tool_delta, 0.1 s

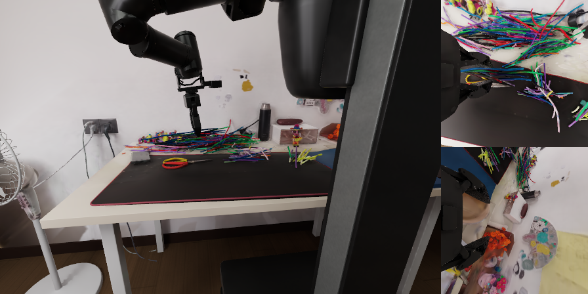R 710 53 883, -38 59 71, 86 -4 50, 92. L -99 178 801, 12 99 7, 30 3 -95, 32. Camera 291, 0 29 96, 100 0 0

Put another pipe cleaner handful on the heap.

L501500500500500500468
